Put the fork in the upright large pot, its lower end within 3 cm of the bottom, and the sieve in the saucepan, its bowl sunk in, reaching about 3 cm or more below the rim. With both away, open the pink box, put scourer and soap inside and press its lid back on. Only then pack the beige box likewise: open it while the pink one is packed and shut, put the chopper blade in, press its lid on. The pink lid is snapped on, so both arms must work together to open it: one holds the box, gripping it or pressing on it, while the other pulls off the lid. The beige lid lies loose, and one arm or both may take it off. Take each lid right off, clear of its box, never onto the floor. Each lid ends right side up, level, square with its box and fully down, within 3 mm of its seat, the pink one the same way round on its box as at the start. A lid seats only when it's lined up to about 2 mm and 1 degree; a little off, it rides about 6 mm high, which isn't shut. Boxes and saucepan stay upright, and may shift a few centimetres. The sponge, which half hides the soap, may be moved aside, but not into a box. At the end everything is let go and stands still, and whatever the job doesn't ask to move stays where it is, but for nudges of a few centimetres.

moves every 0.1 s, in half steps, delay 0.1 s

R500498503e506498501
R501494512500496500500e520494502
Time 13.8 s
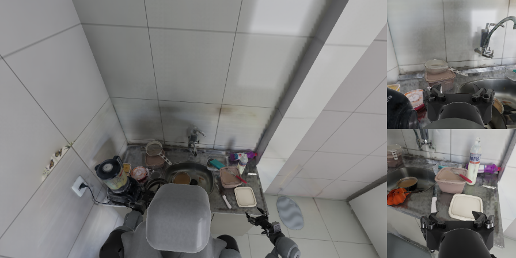C546 R595783339479559578596498528090e551761220 L432774385523523595597501477090e397760230

R500490523502490499500e542488502
R502484534500486497500e564478503
R498482542499482496500e582470507
R497480551499480496500e598460514
R495480555498478497500e609448521
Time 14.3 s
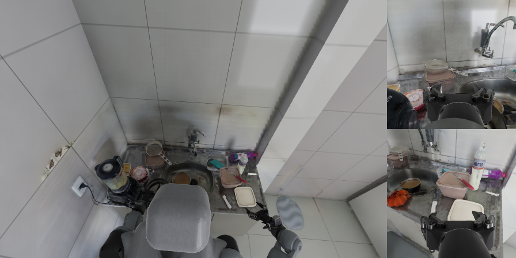C546 R594779347472558576593497537090e564756222 L432774385523523595597501477090e397760230

R493482559493474495500e619436531
R490484561491474495500e625422542
R488486563488474494500e623410553
R487492561485474494500e618400562
R488496563484476492500e611390573
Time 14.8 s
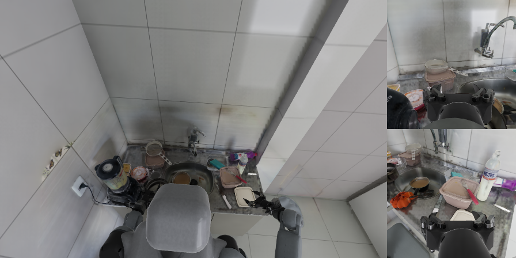C546 R592775362458563565584498555090e591739231 L432774385523523595597501477090e397760230

R490500559481480489500e598384583
R492504555480482488500e585378591
R495506555480484488500e570376598
R499508554480486485500e554376605
R504508550481488482500e539380607
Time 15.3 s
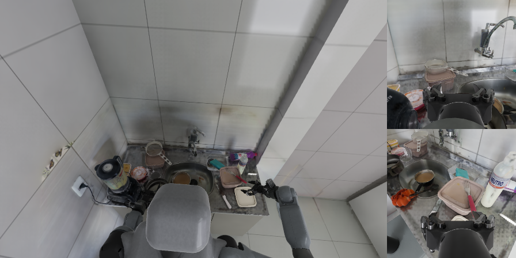C546 R590774377454574549575502566090e612712252 L432774385523523595597501477090e397760230

R506508549481490482500e523386607
R509506547484492482500e509394602
R506508543485494481500e499408595
R512500541488496481500e492418583
R511492543492496483500e486430572
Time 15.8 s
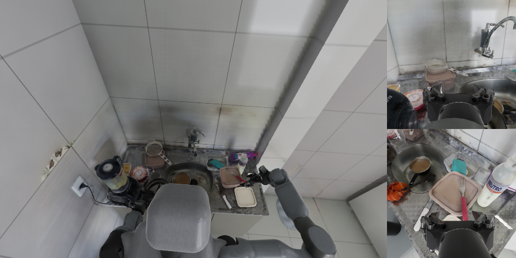C546 R592776388463586535571502570090e617687275 L432774385523523595597501477090e397760230

R509498531494498487500e485444558
R506500521495498491500e488460543
R506498513497498492500e491476527
R503498508e496490514
hold
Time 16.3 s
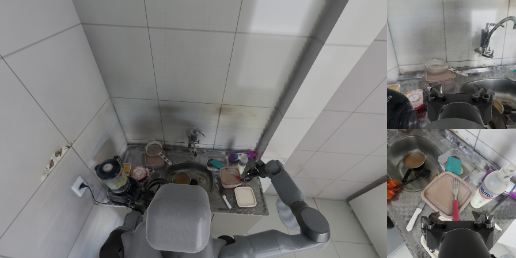C546 R593774394470590532570499571090e614676286 L432774385523523595597501477090e397760230

hold
hold
hold
R497510505499500498460 L501498504496498501500
R491520512498500497460 L503494508490498500500
R487526513496500498460 L506484511490498500500e478512530
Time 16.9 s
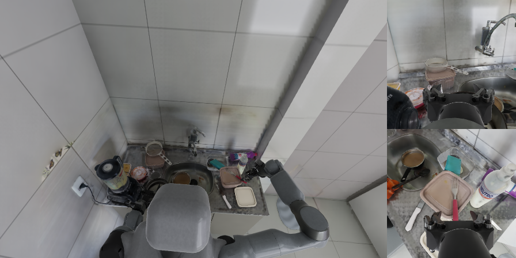C546 R593776395471591531571498571070e613676288 L432774386522527594597501477090e397761231

R489524511496500498472 L503484510490498500500e472510532
R490526510496498495483 L507484512487498503500
R489526511496498495493e484480538 L507482515483496501500
R487526513e483480539 L509474518483496501500e386492600
R493524508496498495500 L508476517486496501500e320454624
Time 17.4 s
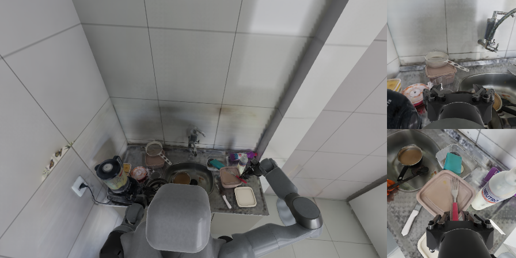C546 R590782399473592529570499571032e611673296 L432772389518540590598497481090e392764244

R495524504 L510484515478498507500e311426664
R494522505 L514482517474498505500
R494520505 L510476520478498507500e410432660
R494518505 L507474522479498506500e443436647
R494518505e489492521 L507476525475496504500
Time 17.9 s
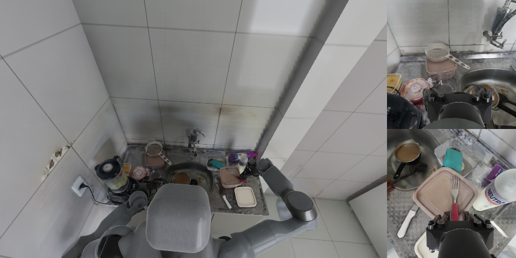C546 R589787400475593527570498571032e609672301 L435768392514559580599496486090e359750281

R494516505e489492521 L503476526480494503500
R500510500499500498467 L504476528481496505500e497456606
R498504501500500500467 L504480525477498506500e499446608
R500502500500500500479 L498476532479496506500
R500502500500500500486 L498480532479498506500
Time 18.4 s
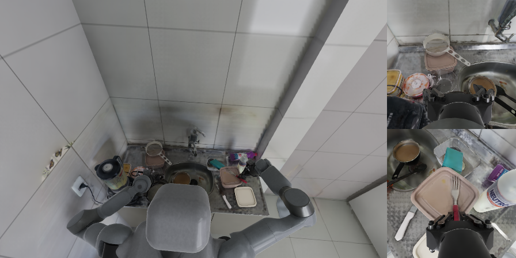C546 R588789401474593527570498571015e607671304 L436764398509576565599497490090e356738309

R500502500500500500486 L502484532478502505500e489404583
R500502500500500500486 L490482536479502509500
L490488526487502506500
R498490497e494486502 L491492525491504505493
R496478495e495480497 L496498518489508506493e491416530
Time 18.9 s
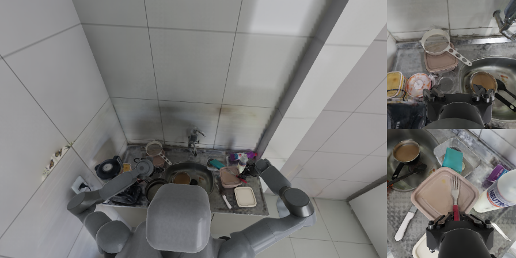C546 R588789401474593527570498571015e607671304 L437761404507586550599499488089e356720326

R495468497 L490492526491508507495
R493464501 L485494527489508509500
R493468501 L487496526489508509500e503360526
R489472499 L483494524493506508494
R482476496 L485496520497508505494
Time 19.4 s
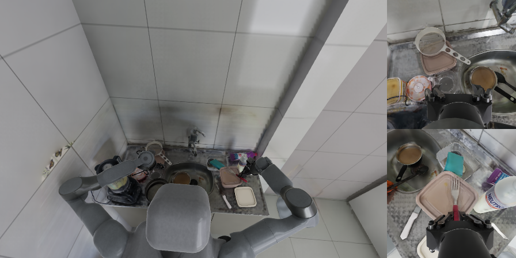C546 R587783400475593527570498571015e607667302 L437760409507591541598501480082e355694333

R476476496501500502490e495478491 L487500516498508504500
R476476496e495476491 L485498517499508506500
R478476495501500502490 L490502513498510507500e528410506
R476476496 L487500516498510507500e535408506
R476476496502502503490 L484498518498508507500
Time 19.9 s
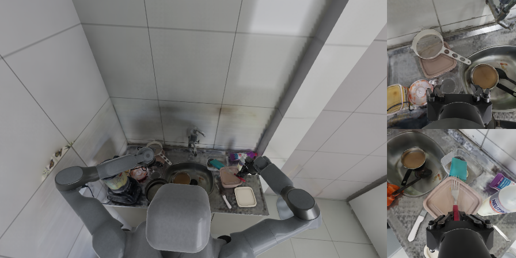C546 R581778399474593527570499571015e606663300 L436761412508592537596503471078e360672335

R483482498e492476493 L487498516499504506500
R479488496e489474499 L490500513500506503495
R476492496503500500490 L493502511500510503495e526452500
R468492495 L488500514501508504500e528454501
R469496494e493484498 L490500513501508504500
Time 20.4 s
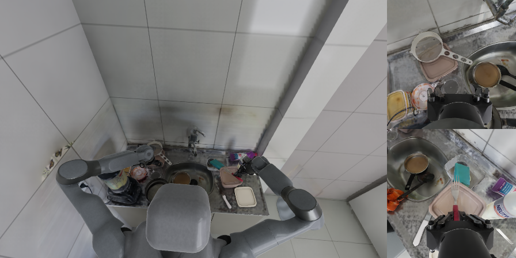C546 R576775398473592530571498570015e605660299 L434761414508593535593506464074e366659336

R468494495502500503490e490478500 L490500513500510503500
R469494494 L493500511500510503500e524468501
R469494494504500502490 L490500513501508504500
R468494495 L491502512501508504500
R479494496e490480503 L495502507e524472501
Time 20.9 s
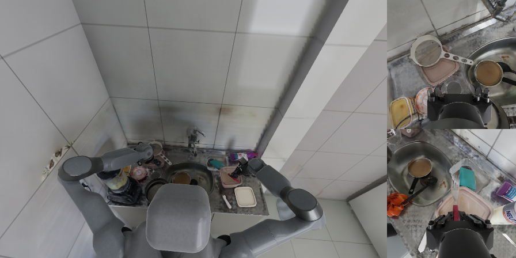C546 R569775396472591532571498570015e604657298 L433762417509593535589508456073e371652336

R478494497502500503490e485476507 L495500507501506502494e528466501
R479494496 L493498511501508502494
R471496492501500502490 L489502511501508502500
R468494495 L493502511501510502500e528476503
R466494496502500503490 L492506509500510503500e537468504
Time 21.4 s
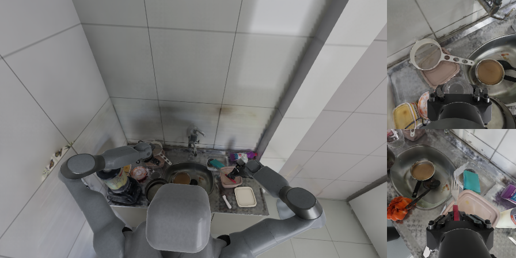C546 R563775395471590533572498569015e603655299 L432762419511593535586509450068e375648337

R466492496 L487500513502510506500
R468492495504500505490e487480503 L490502513502508503500
R466492496e485478504 L493502511501508502500e534476504
R485496494 L495502507e545468505
R481496495501500502490 L492498509501506504495
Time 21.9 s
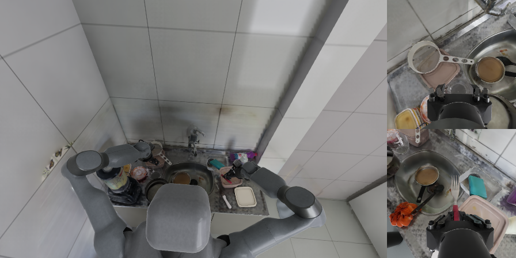C546 R555774394468588535572499569015e601652299 L431763421512593534581511443068e382643338

R475494497 L493502511500508503495
R466494496502500503490e492488503 L493502511501510502500e535482506
R466492496e490486503 L492506509501510502500e545476505
R469494494503500500490 L489502511501508504500
R469494494 L489502511501508504500
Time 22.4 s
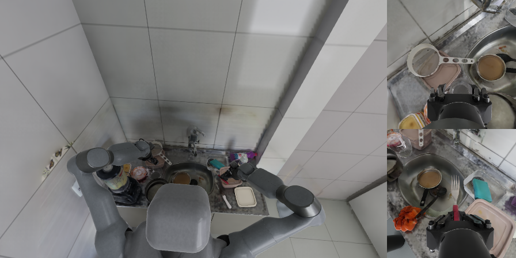C546 R549774393468587537573499568015e600651300 L430764422513593533576512437063e390638339

R465494494502500503490 L493502511501510502500
R465494494 L495504509501510502500e533488507
R476496496 L495504507e541484506
R476496496502500503490 L492502506501506504494
R475494497 L492500509500508503494
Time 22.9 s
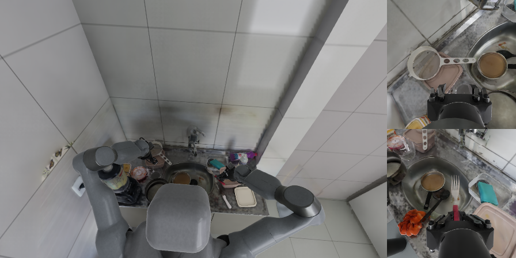C546 R543773392467586538574498568015e600651300 L428765424514593533571514431063e395637340

R467494493502500503490e492490506 L494500512501510502500
R466494496e492490506 L494504512501508502500
R468498492501500502490 L495506509500508503500e513502507
R467496493502500503490 L495506509500510503500e513502507
R465496492 L493504511502510503500
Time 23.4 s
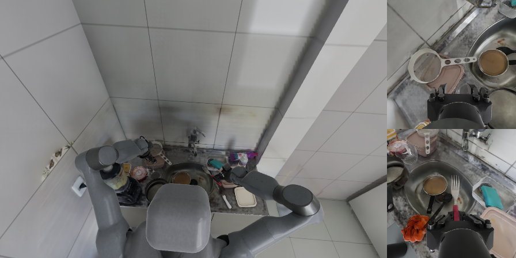C546 R536772391466585540574498567015e599650301 L427765427515593532565515426058e397637341

R465494494502500503490 L492504509501510502500
R478496497 L497504505
R478498495 L493504508501504502495
R473496495502500503490 L495504507501508502495
R465494494 L493504508500510503500
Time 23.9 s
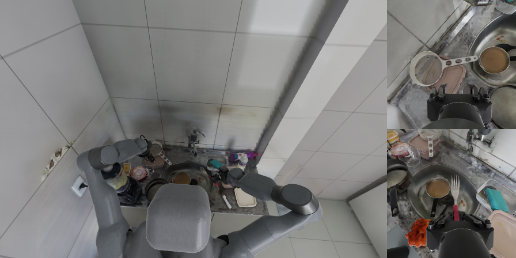C546 R530772390465584542575498566015e599650302 L426766428516593532559517421055e398638342

R465496494502498503490 L493504511500510503500
R465496494 L494504512501510502500
R467498493502500503490 L495506509501510502500
R465496494 L495506509500508503500
R465498492 L495506509500508503500e489512506
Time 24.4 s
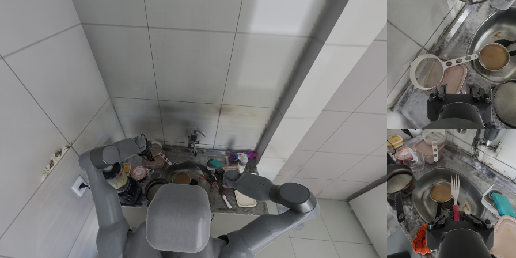C546 R523772389463582544575499566015e598650305 L425767430517594531552518416054e398640344

R476496496 L496502508501506502500e487510503
R476498496502498503490 L497502505500506500494
R472498497 L497504505501508502494
R467500493 L495504509501510502500
R465496494501498502490 L493506508500510503500
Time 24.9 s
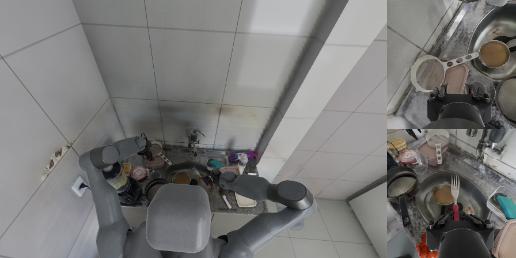C546 R517772388462581545575499566015e597651307 L424767432518594530545520413048e397642345

R465496494504498502490 L491504512500510503500
R467498493 L496504511501510502500
R465500492501500502490 L493504511501508502500
R465498494502500503490 L493506508500510503500
R476498496 L495504507500506503500
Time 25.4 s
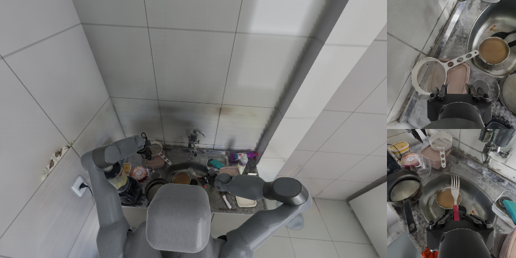C546 R510772387461579547575498566015e594651311 L422768434519594529537521410048e397643346

R478500495 L498504507501506502494e492508503
R472498497 L496504508501508502494e490510503
R465500494501498502490 L496504508500508500500
R465500494 L495504509501510502500
R467500493502498503490 L493504511501510502500
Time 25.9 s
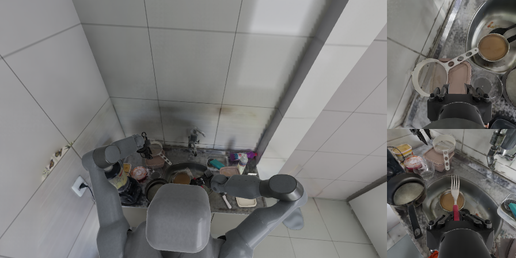C546 R504772386460579547576498566015e592651315 L421769436519594528530522407043e397645348

R465498494 L493506508500510503500
R467502493 L493504511500510503500
R465500494501498502490 L495504509500510503500
R476500496 L495502507
R476500496 L497504505501506502495
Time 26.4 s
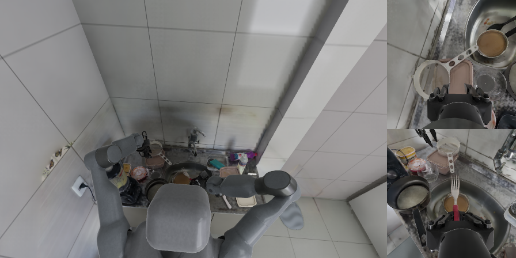C546 R496772385459577548575499566015e588651320 L420770438520594527522522405043e397647349

R472500497501498502490 L495506507501508502495
R466500496 L493506508500510503500
R466502496502498503490 L495504509500510503500
R465500497 L496504511501510502500e494512505
R467502493 L495506509501510502500e491514505
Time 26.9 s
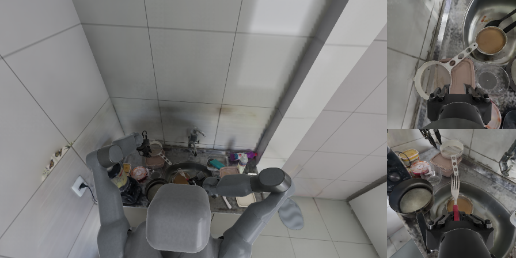C546 R490773385458576549575499566015e585652325 L419771440520594526514523404038e398649350

R465500494 L495504509501508502500
R465500494501498502490 L495504509500508503500
R476500496e494510512 L497502505
R478502497501498502490 L498502504500504500500
R472502497 L498502504501506502500
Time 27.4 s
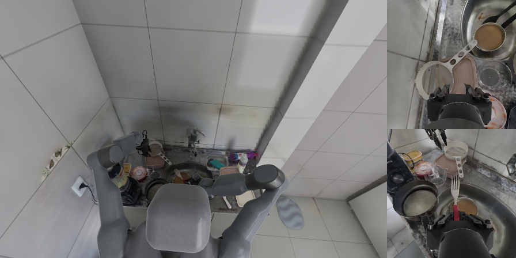C546 R484774384457575549575499567015e581654330 L418771442521595525508524403038e397651352

R466502496502498503490 L497504505501506502500
R465502497 L497504505500506500500
R468502498 L497504505498506501500
R466500499501496502490 L495504504500504503500
R466500499 L497502505501506502500
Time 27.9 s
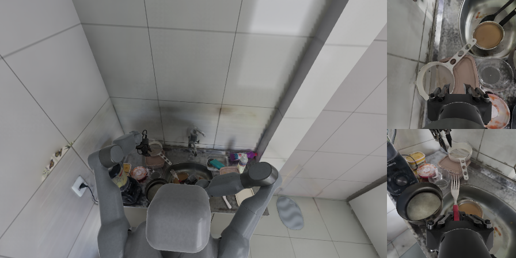C546 R477775383455574550574499567015e577656334 L417772443521595524503524403038e397653352

R466502499 L498502504501506502500
R478500497 L497504502
R478500497501498502490
R473500501
R466502499502498503490
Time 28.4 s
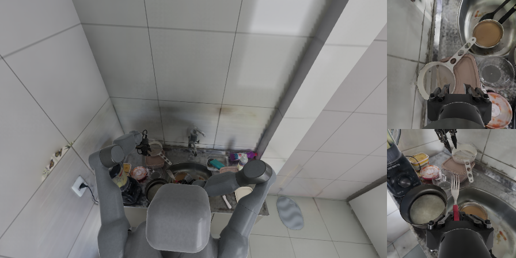C546 R471775383454574550573499568015e572657338 L417772443521595524500524403038e398653353

R465502497
R466504496
R466502499501496502490
R466502499
R466502499
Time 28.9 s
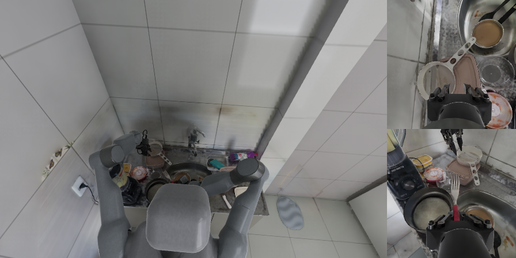C546 R463777383453573550572499569015e567659342 L417772443521595524500524403038e398653353

R478498497
R478498497502498503490
R472500499
R466504496
R465502497
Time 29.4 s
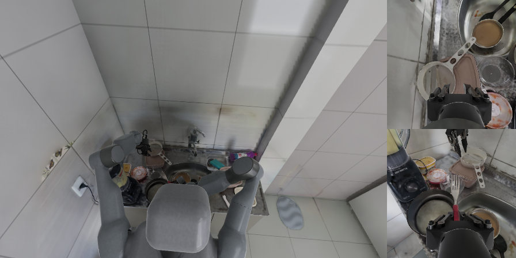C546 R457777382452572551572500569015e562661345 L417772443521595524500524403038e398653353

R466502499501498502490e487526516
R466500499502496503490e491530515
R466502496 Le492504499
R468502498 Le492504499
R476500499
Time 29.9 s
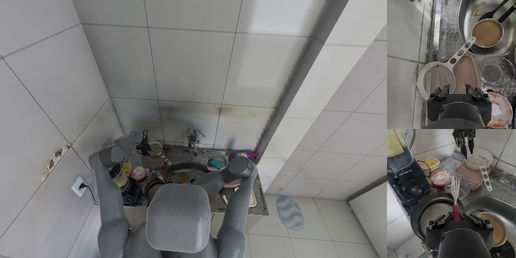C546 R450779382450571551571500570015e558666349 L417772443521595524499525403038e398653353

R477500500501498502490e497528510
R473500501e499536511
R468500498502500503490
R469500499
R468502495
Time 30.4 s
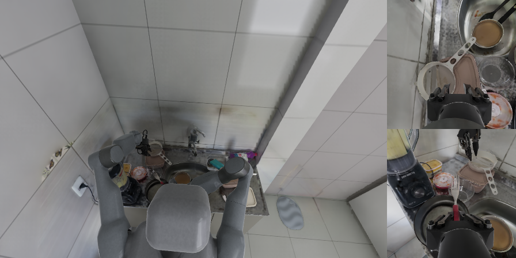C546 R444779382450570551571499571015e555672351 L417772443521595524500525403038e397654353

R470500498501498502490e495532509
R473500498e502538509
R476500499
R481498502502498503490
R480498500
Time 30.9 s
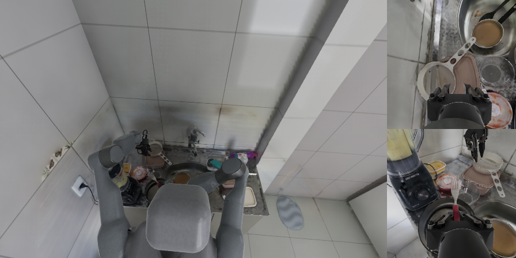C546 R438780381449569551570499571015e553678353 L417772443521595524500525403038e397654353

R487500500e505530503
R487500500e510534503
R487500500
R488498501
R488498501
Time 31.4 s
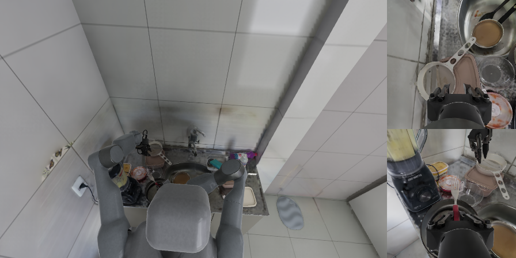C546 R435781381448568551570499572015e553683354 L417772443521595524500525403038e397654353

R487498500e506528501
R487498500e508534501
R487498500
R490498503
R490498503501500502490
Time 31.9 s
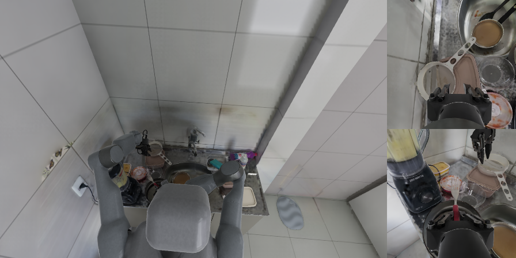C546 R433781381448568551570499572015e552687355 L417772443521595524500525403038e397654353

R487498500e504524499
R486496501e506530501
R487498500
R492498503501500502490
R495496504
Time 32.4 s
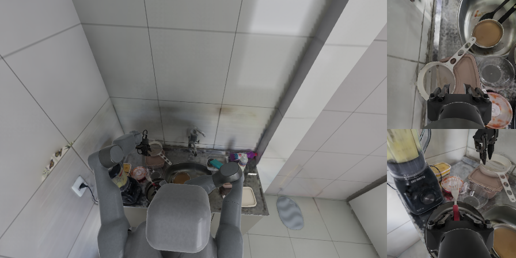C546 R430782380448568551569499572015e552692355 L417772443521595524500525403038e397654353

R497496502e506508498
R498496501e507508499
R500496503
R501496504
R500496503
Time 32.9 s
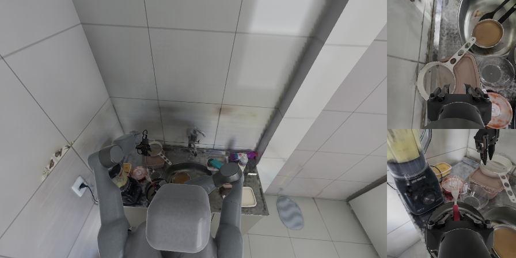C546 R430782380447568552569499572015e552693355 L417772443521595524500525403038e397654353

hold
hold
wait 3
R500512500
R501524502
R504536499
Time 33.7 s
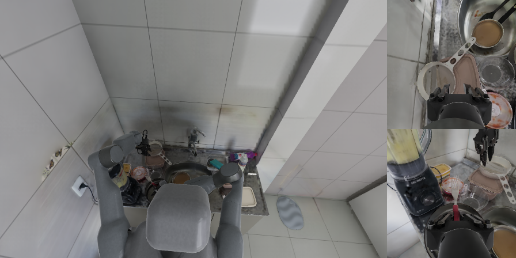C546 R430782381447567552569499572015e552694355 L417772443521595524500525403038e397654353

R503532498e508536497
R502532496e509542495
R503532498
R503534498
R503536498
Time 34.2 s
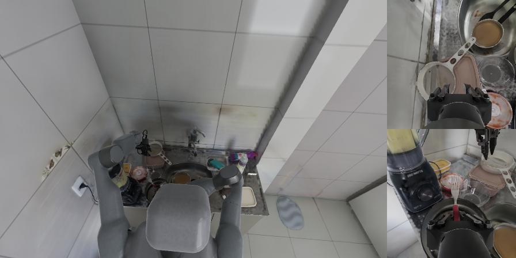C546 R430789381447567552569499572015e553701355 L417772443521595524500525403038e397654353

R503536498e505536493
R502530496e508536494
R502530496
R502530499
R502528499
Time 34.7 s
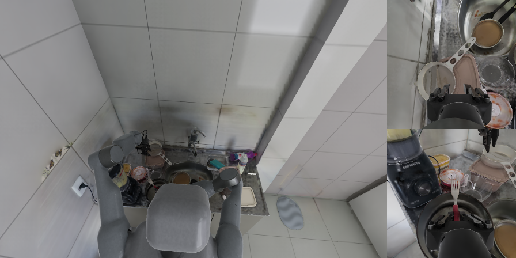C546 R431796382447567552569499572015e553707354 L417772443521595524500525403038e397654353

R500530497
R498532497e504536492
R498524494e508536491
R501514492497500500522 L501510504
R502506496498500501522 L503522510
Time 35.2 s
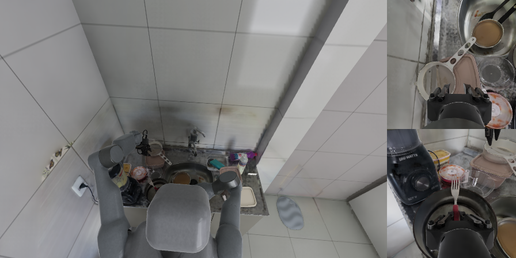C546 R430801381447567552569499572016e554713352 L417773443521595524500525403038e397654353

R502504499498500501518 L506528511
R502504499500500500505 L508526514
Re508518494 L509514511
R502490496e512514493 L507512509
R503478495 L509512508
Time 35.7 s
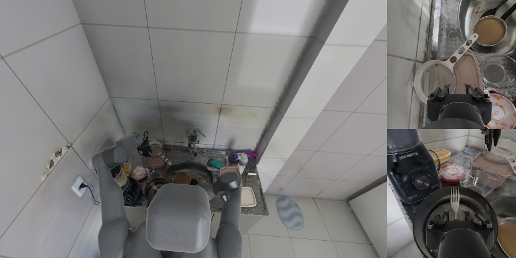C546 R431801381447567552569499573035e555714352 L417778445521595524500524403038e398659356

R505470496 L509516505
R506468498 L508514507
R506470498 L509512508
R506470498 L508510507e495514504
R509470498e518498494 L509508505e492512503
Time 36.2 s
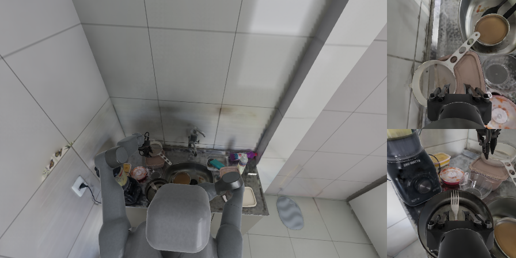C546 R432795380447567552569499572035e557712351 L418782447521595524500524403038e399662357

R513468500e521498494 L504508505
R513470500 L502508503
R512472499499502498500 L502508503
R513468500 L504508505
R510466500 L504508505
